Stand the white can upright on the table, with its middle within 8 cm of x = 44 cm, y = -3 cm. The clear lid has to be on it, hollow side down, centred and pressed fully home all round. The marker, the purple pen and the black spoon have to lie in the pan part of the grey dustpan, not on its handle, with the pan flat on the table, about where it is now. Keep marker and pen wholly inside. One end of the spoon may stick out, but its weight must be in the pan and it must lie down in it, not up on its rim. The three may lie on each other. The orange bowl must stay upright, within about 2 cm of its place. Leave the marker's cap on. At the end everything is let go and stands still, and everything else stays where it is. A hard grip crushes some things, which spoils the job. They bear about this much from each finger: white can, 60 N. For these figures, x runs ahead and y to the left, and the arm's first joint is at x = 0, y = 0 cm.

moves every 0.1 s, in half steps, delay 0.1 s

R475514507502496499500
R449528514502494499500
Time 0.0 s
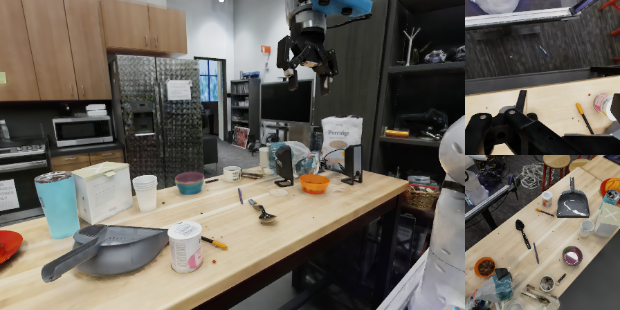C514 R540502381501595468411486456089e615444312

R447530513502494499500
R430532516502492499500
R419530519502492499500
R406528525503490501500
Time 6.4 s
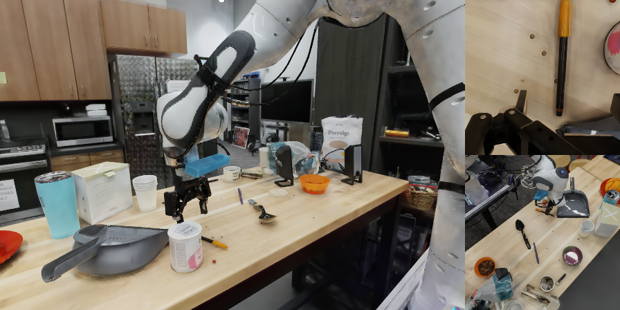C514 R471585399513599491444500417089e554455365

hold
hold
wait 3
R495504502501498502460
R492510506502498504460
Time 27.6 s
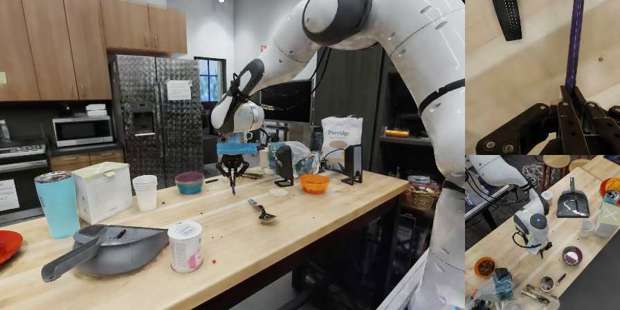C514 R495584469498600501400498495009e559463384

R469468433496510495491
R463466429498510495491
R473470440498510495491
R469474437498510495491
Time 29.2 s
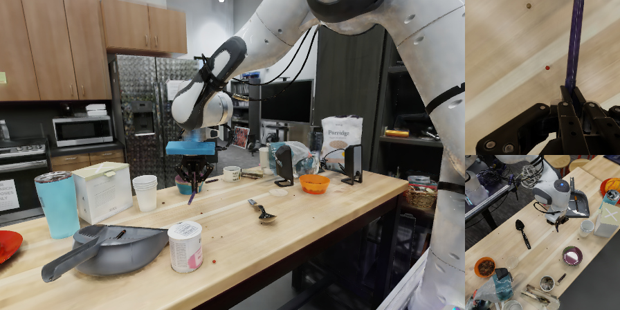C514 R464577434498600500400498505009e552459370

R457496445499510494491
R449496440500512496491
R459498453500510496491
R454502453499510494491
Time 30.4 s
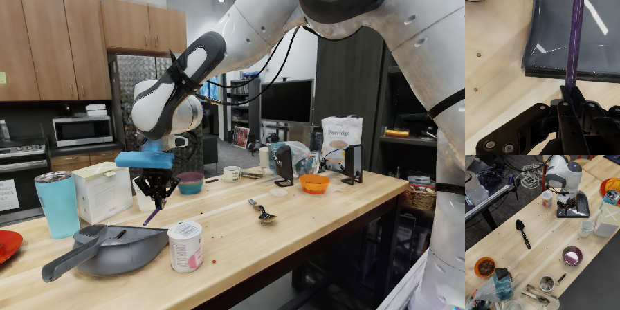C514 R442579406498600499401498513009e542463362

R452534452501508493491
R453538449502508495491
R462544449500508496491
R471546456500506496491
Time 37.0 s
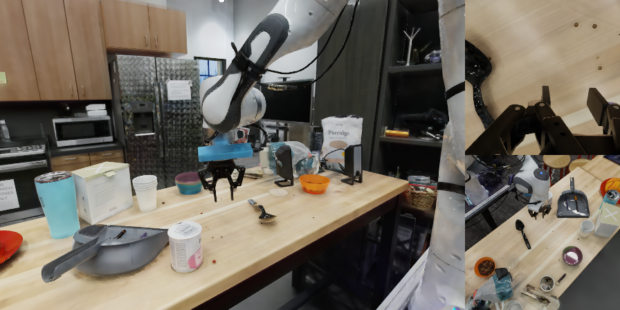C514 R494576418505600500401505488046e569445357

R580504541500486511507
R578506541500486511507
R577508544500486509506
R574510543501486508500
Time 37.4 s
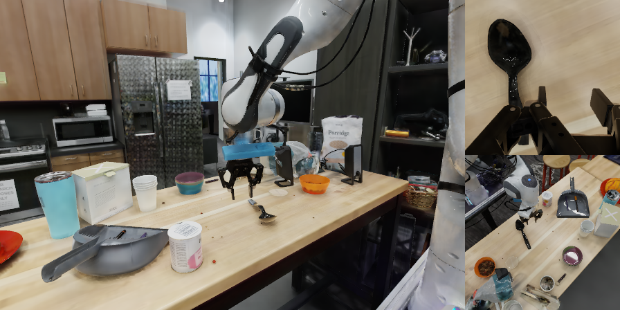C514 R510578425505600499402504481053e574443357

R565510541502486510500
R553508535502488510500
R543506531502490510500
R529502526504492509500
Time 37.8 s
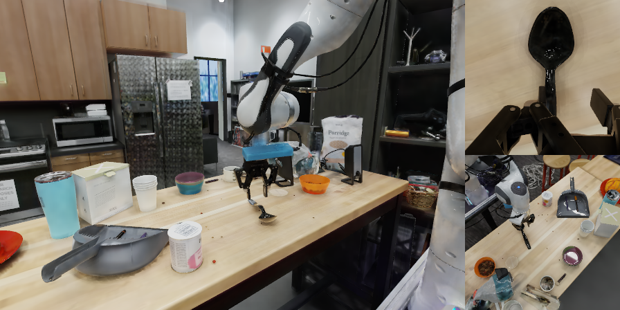C514 R519580429504600498403504477053e576443358

R516506521504494509500
R503512516504494509500
R497514512504496509500
R493518514504496509500
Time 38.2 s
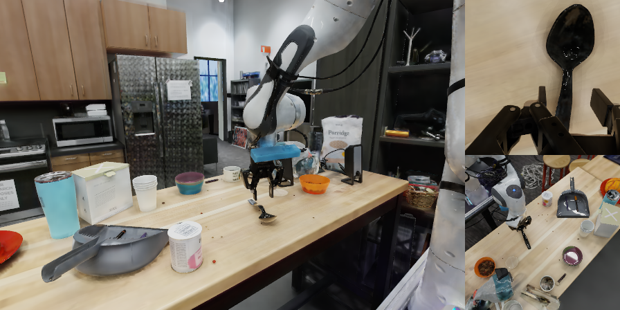C514 R522582429504600498403503475053e576443359

R494520516503498507500
R493522519503498507500
R491524519503498507500
R491520519503498507500
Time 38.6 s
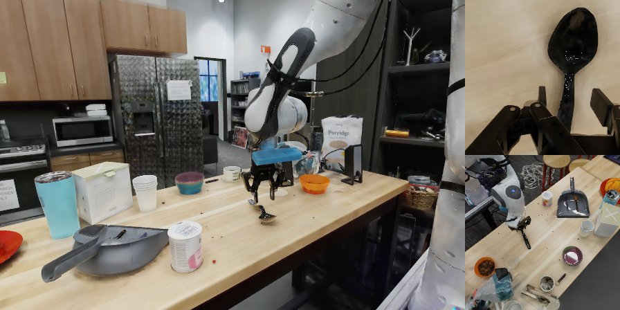C514 R523584429504600498403503475053e576443359

R489514520503498507500
R489510520503498507500
R489506520503498507500
R489504520503498507500
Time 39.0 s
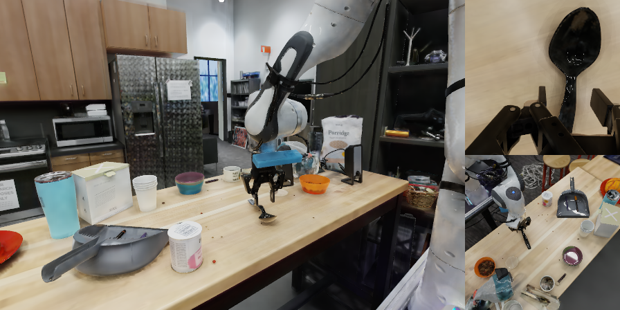C514 R523585429504600498403503474053e575444360

R489504520503498507500
R490506518502500505500
R492504510
R492504506
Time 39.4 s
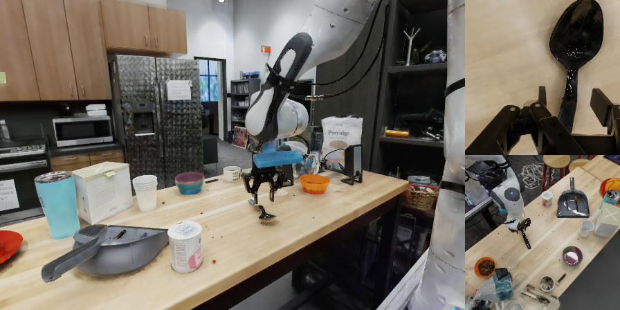C514 R523586431501600500403501474053e575444361

R492500501
R494498501
R495498502
R497498503
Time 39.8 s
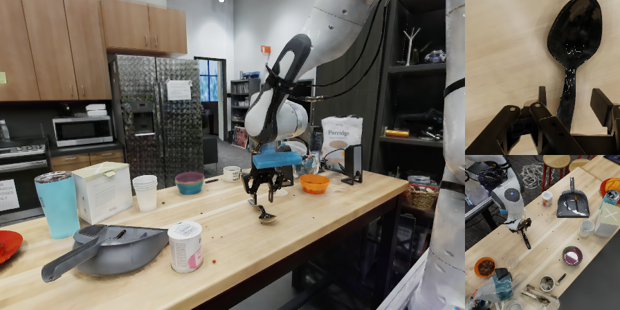C514 R522586431500600500403500474053e575444361

hold
hold
hold
hold
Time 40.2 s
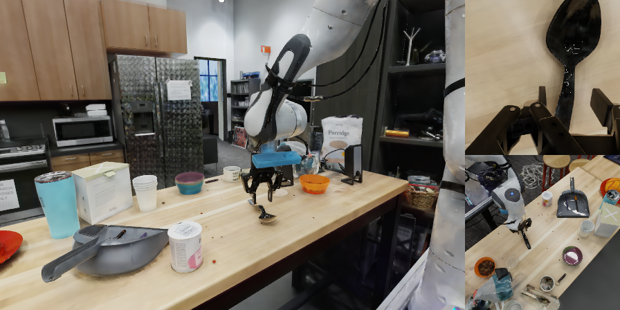C514 R521586432500600500403500474053e574444361

hold
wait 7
R499510498
R498518496500498500500
R497526497
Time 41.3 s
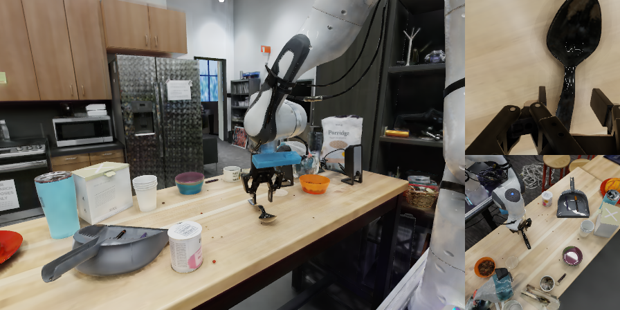C514 R522586432501600499403501474053e574444362

R495528498
R494526501
R494526505
R493522508504498505500
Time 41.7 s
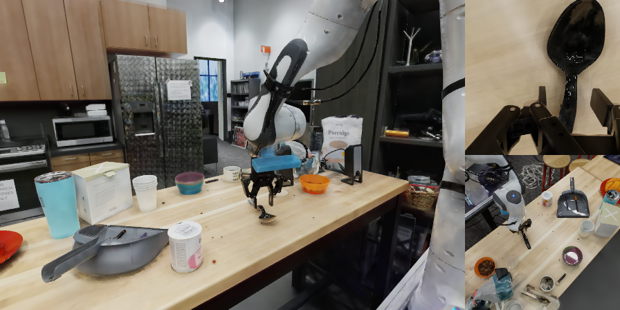C514 R522590430502600498403501474053e573445363

R493520508504498505500
R493520508504496505500
R494514507503496503500
R494510507503496503500
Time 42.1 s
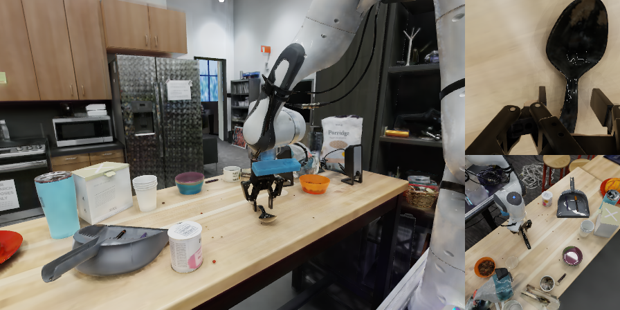C514 R522592430502600498403501474053e571446364

R495506509503498503500
R495504509504498505500
R495504509504498505460
R496504506504498505460
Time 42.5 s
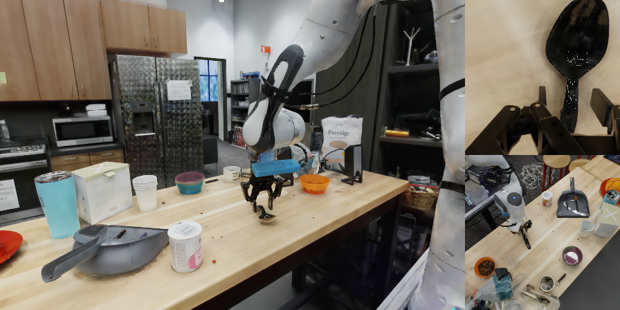C514 R521592431501600498403501474051e571447365

R498504505503498503460
R501504502503498501460
R502502499503498501468
R501500497500498500478
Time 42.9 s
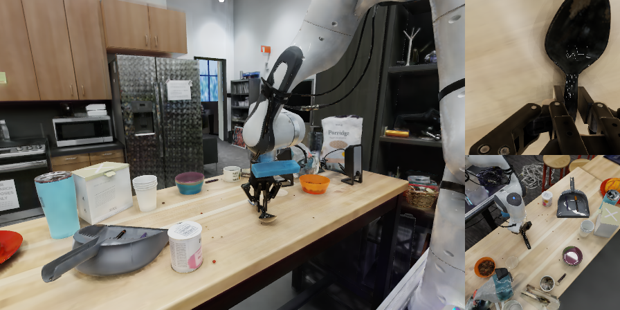C514 R521593432500600500404500473015e571447365

R503500497500500500485
R505500496500500500486
R505500496500500500486
R505500496
R505500496
R505500496
R505500496
R505500496
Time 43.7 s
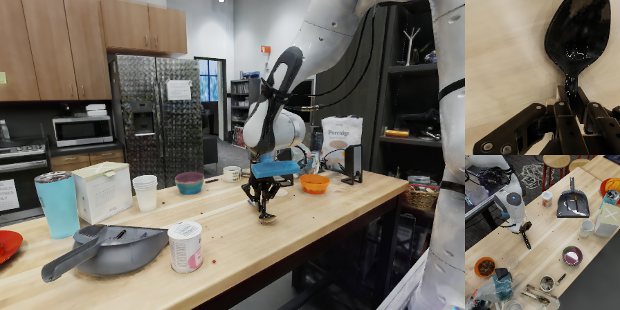C514 R521593432500600500404500473015e571447365

R505500496
R503500497
hold
hold
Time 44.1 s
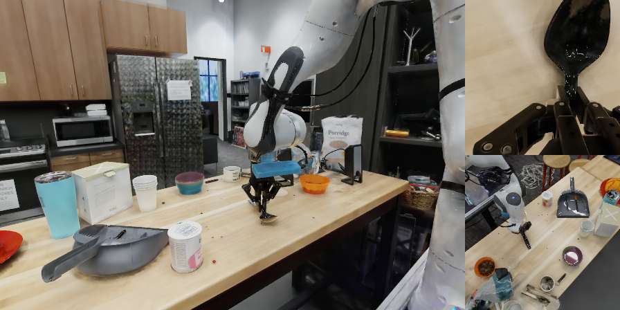C514 R521593431500600500404500473015e571446364

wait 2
R494472496499496498490
R489446494499490498490
R469444490499474498490
R449448490500460500490
R436460490502450499490
R429472493501446497490
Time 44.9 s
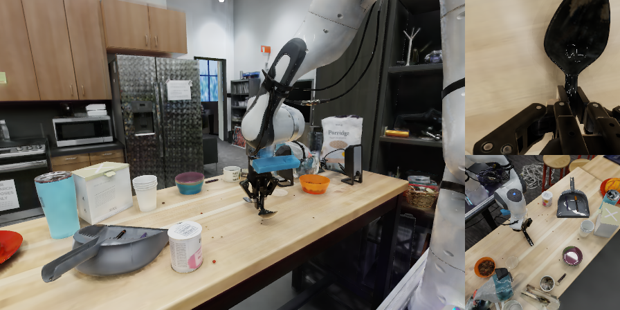C514 R517588428499600499409499458015e573445362

R426478496501444497490
R422482498501444497490
R419486501501442497490
R419490501501442497490
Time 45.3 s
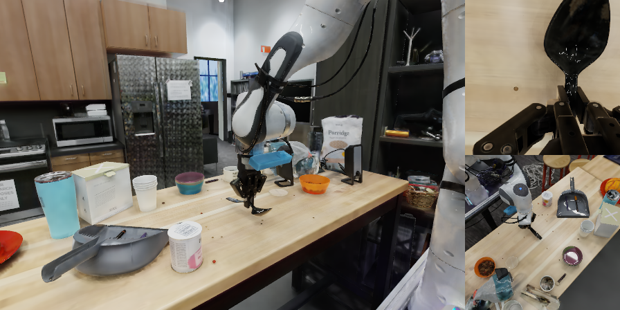C514 R506585425498600499427498432015e571445361

R418492502502442495490
R418494502502442495490
R416494503502442495490
R414494504501442497490
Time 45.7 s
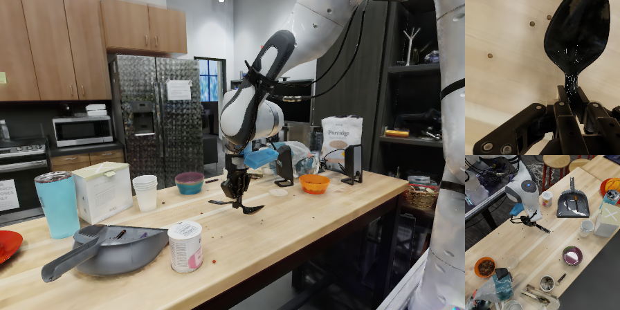C514 R498584422499600499447499415015e568446362

R414494504501444497490
R416494503501444497490
R416494503502444495490
R415494501502442495490
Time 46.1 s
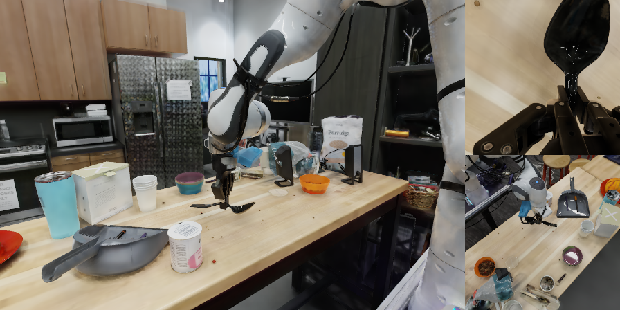C514 R487583420499600499476499403015e565449364

R413494502503442497490
R412494500501442497490
R413494502501442497490
R413496502503444497490
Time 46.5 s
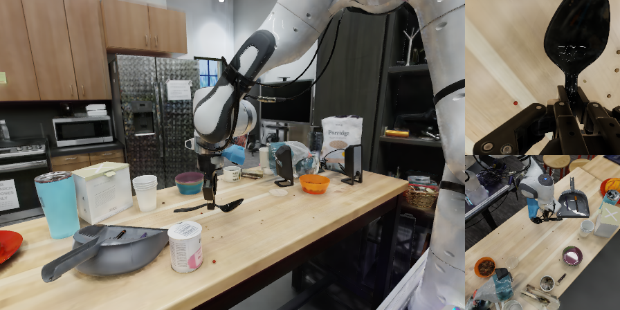C514 R477582417499600499506499400015e561451366

R413496502503444497490
R412496500503444497490
R412496500503442497490
R412496500503442497490
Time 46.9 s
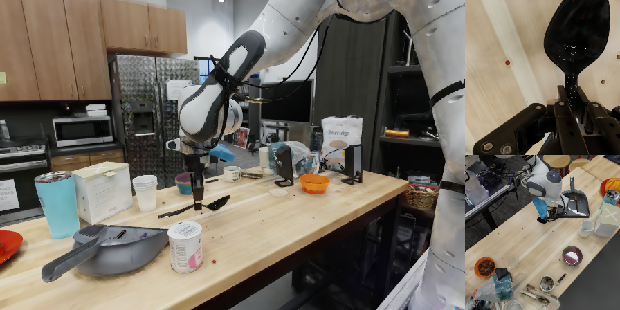C514 R469581415499600499530500405015e558454367

R412496500503444497490
R412498500501444497490
R412498500501444497490
R412498500503444497490
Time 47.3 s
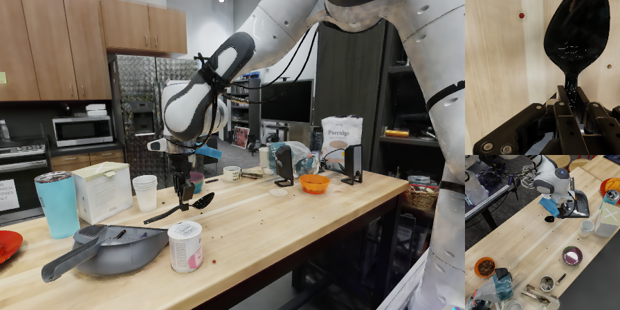C514 R459580413499600499556500417015e554457369

R412500500503444497490
R412500500503444497490
R411500499503444497490
R410500501503444497490
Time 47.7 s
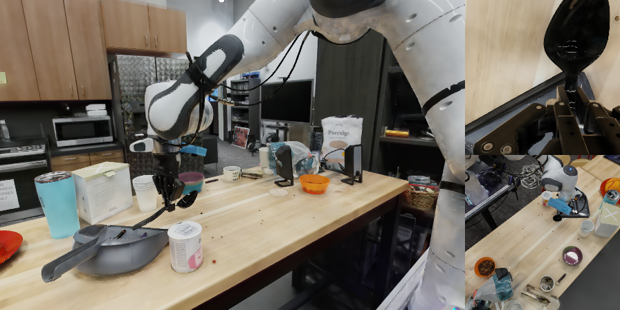C514 R449579410499600499578500437015e549462372

R410500501504444498490
R410502499504444498490
R411504499504444498490
R411504499503444497490
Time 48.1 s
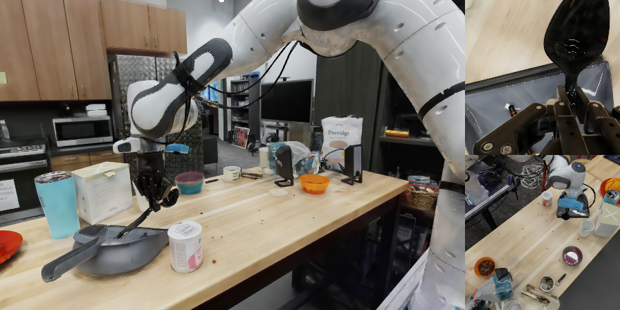C514 R439578408499600499593501462015e545467373

R422518483503456497490
R432534467503468497490
R450534472503482497490
R464538468503490497490
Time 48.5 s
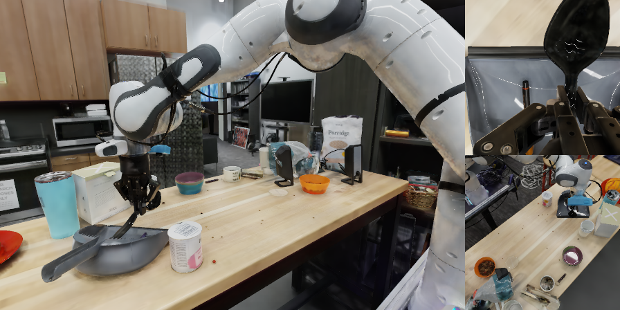C514 R431580402499600499598500481015e540473374

R472536473
R478534475
R477530478
R476528482
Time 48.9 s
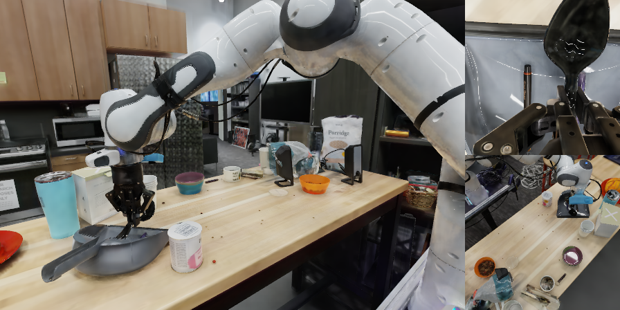C514 R430584397501600498599499485015e537475373

R477522488505504502490
R477522493505506502490
R479522497505506502490
R480522496507506501490
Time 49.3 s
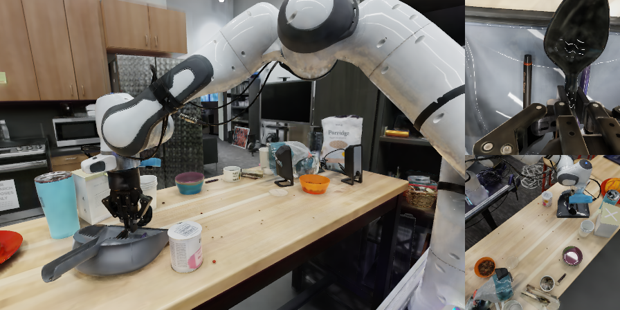C514 R429587394502600497599498485015e536476372

R480524494508506503490
R479524492508506503490
R481522493505506502490
R484518499505504502522
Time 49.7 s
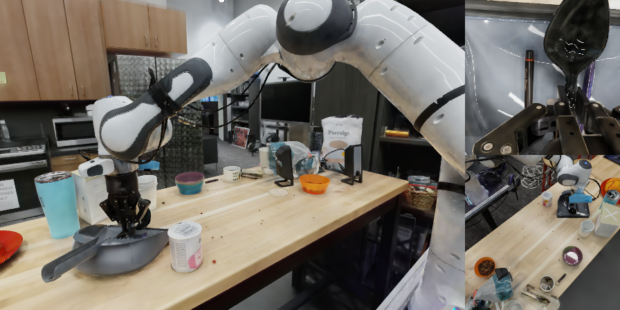C514 R428588392501600497599498485015e536477372

R486514504507504501522
R485512507507506501522
R485512507507506501514
R485512507507506501505
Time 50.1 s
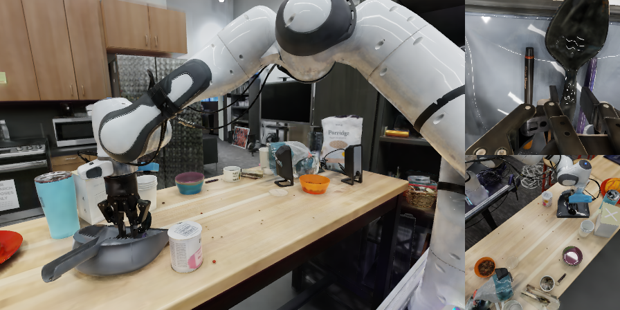C514 R428589392501600498599498485037e535477372

R487510506505504502500
R490508507
R493504508
R494500507
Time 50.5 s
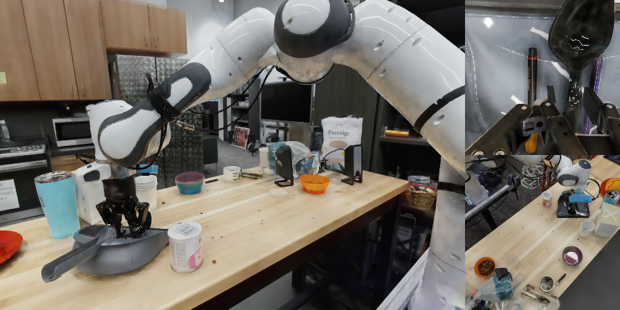C514 R427590392500600500599500483037e535478371

R495498504
hold
hold
hold
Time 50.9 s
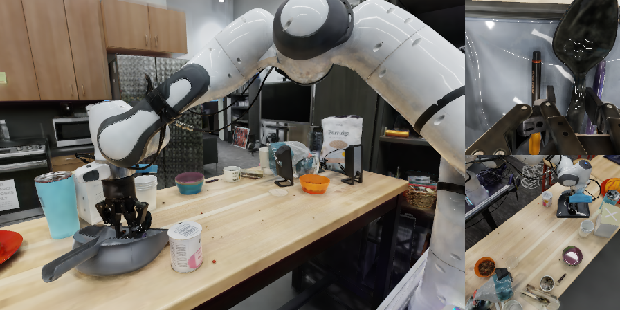C514 R426590393500600500599500483037e534478371

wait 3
R502466499
R502432499
R513394494499508498500
R529364487499516498500
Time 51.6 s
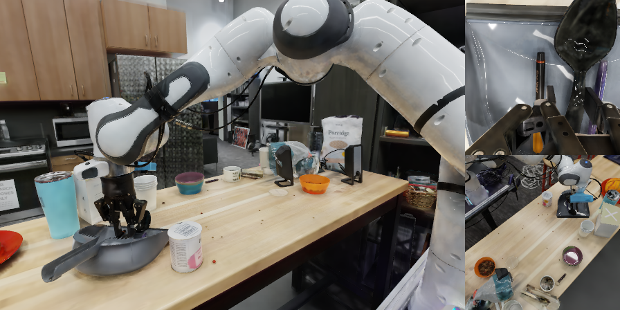C514 R425583394499600502598501481037e536475370

R549372473497532497508
R568392465497542497508
R586424457494550496514
R600446454494554496506
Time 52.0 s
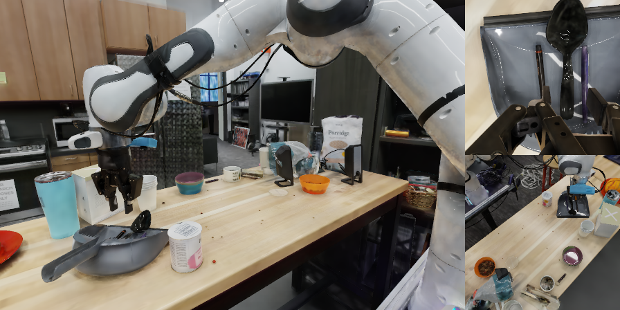C514 R427568392498600502594502465046e540468367

R608464457496556495512
R612472460497556497506
R612482460497558499512
R611488458498558501508
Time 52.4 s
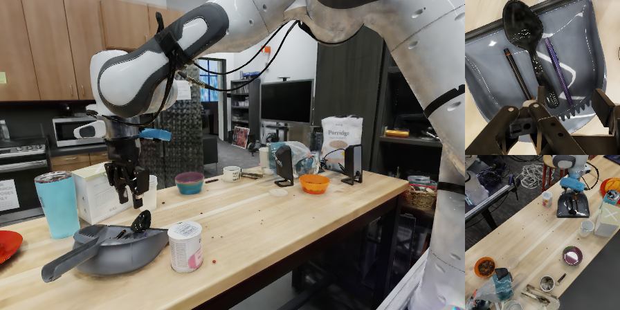C514 R439564386501600501578499438061e548458362

R613492459498558501512
R613492458499558503506
R611494458499558503512
R611496458501558502506
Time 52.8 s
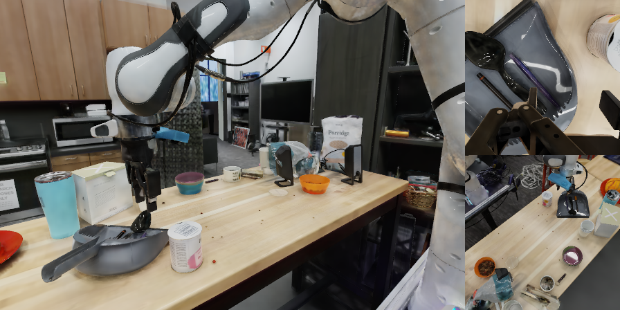C514 R449564381502600500561499420070e555452357

R609504459501558502512
R605510461502558504508
R600514463500556504512
R592514465500550504506
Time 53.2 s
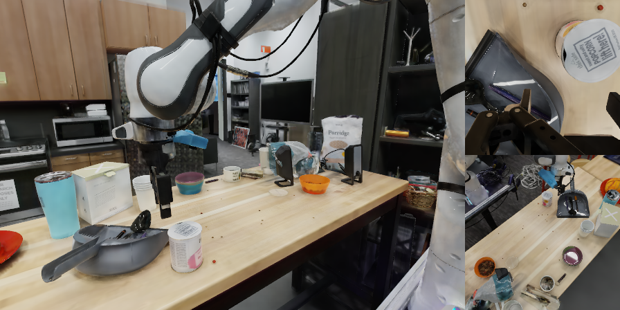C514 R460566376502600500536499407082e562447352

R581512470502542504505
R560516477501528502500
R545518482501518502500
R531520486499512503500
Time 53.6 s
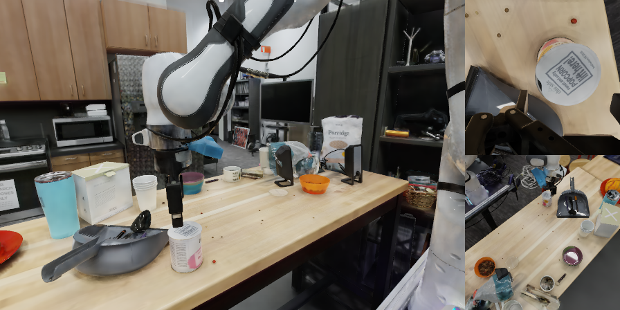C514 R468569374502600500520500402088e566444350

R524518489500508504500
R520518491499506503500
R518518492
R516514491
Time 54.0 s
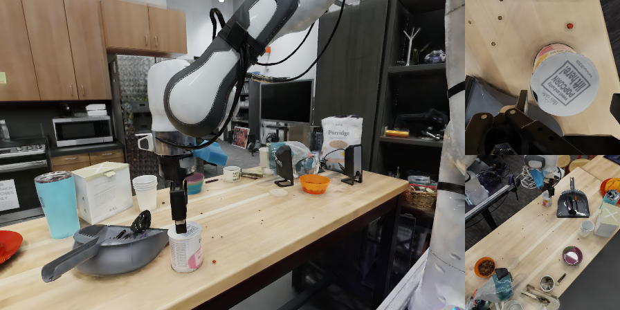C514 R469572373502600500518500402088e566444349

R512516492
R510516493
R510514493
R510510493
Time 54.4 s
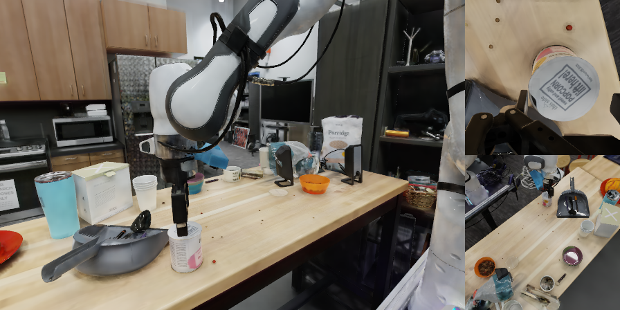C514 R469574373502600500517500401088e566444350

R510506493
R510504493
R510502493
R511502495
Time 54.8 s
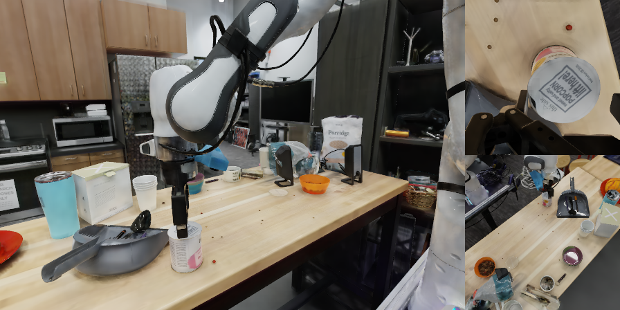C514 R470575373501600500517499401088e565445350

R509500496
R508496499
R506492499
R504492500
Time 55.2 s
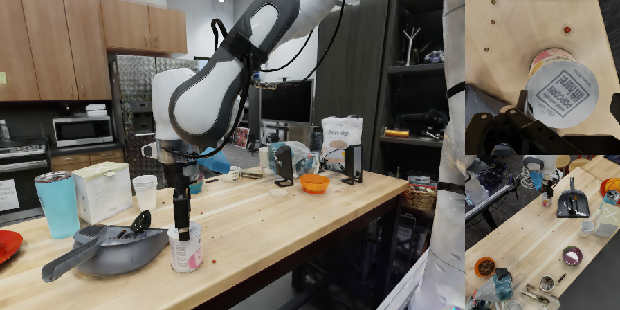C514 R471575372501600500517500401088e566444350

R502494499
hold
hold
hold
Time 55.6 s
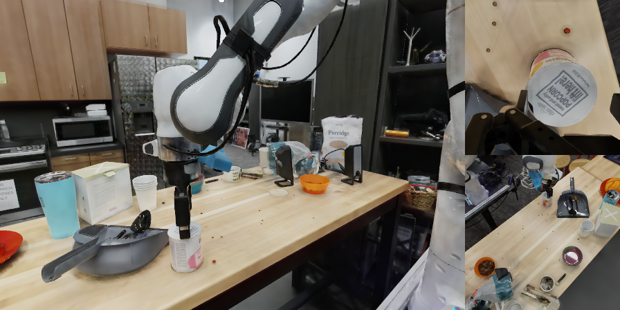C514 R471574372501600500516500401088e566444349

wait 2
R495504504
R495506509
R493508514
R492508512
R492508510
R490506507
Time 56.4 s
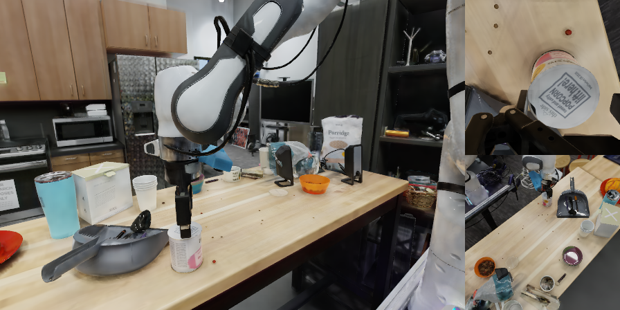C514 R471574373501600500516500401088e566444349

R490506507
R489506505
R490506507
R492504506
R494502505
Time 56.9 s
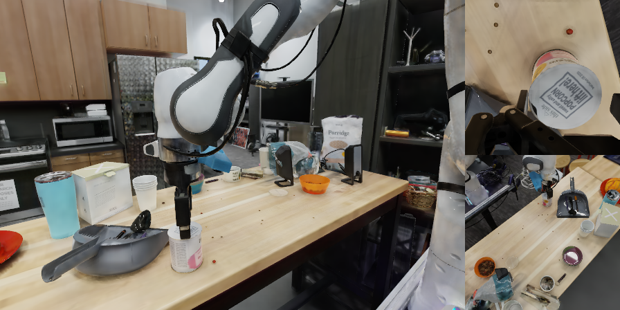C514 R470575374501600499516499401088e566444350

R497500503
hold
hold
R503498503
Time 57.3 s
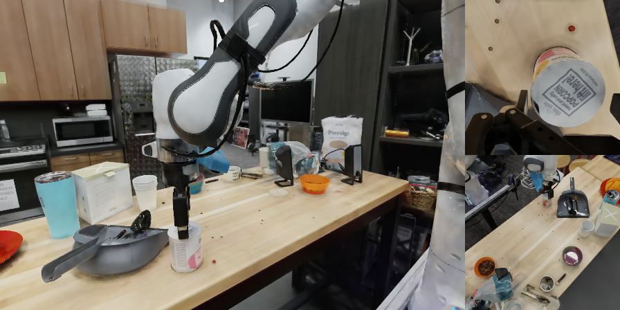C514 R470576374501600499517499401088e565445351

R503498503
R503498501
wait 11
R499500498
R496502500
R496508500
R496514500
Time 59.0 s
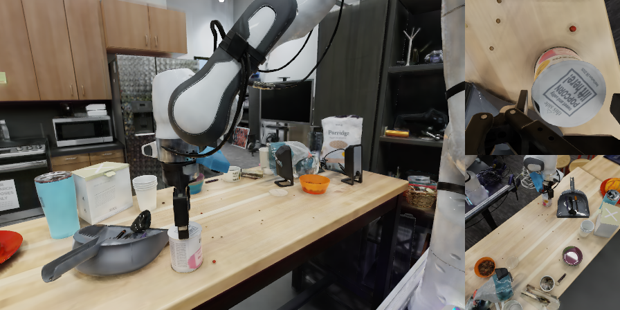C514 R470575374501600500517500402088e565445351

R496522500
R495530498
R495538498
R495544498
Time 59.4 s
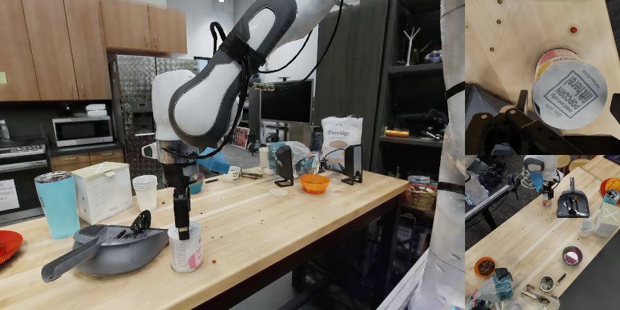C514 R470577374501600500517500402088e564445351

R495544498
R495544498
R496536500
R496528500
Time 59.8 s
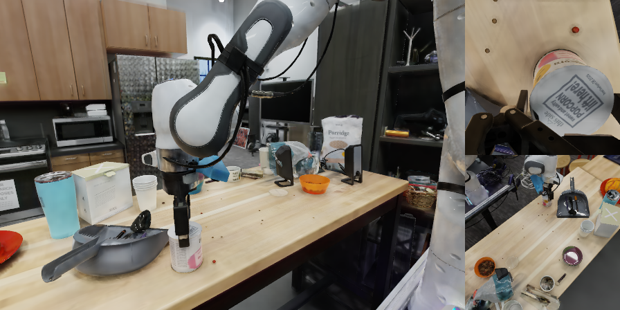C514 R470581374501600500518500402088e562447353

R496522502
R496516502
R496514502501502502472
R497514503501502502472
